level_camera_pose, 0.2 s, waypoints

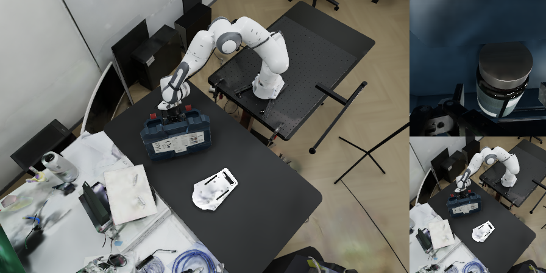R -179 1456 781, 12 79 -61, 98 -1 18, 84. Camera 1520, 0 89 45, 100 0 0
R455864445512579439598499518084

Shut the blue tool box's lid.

R455848448512582445599484499084
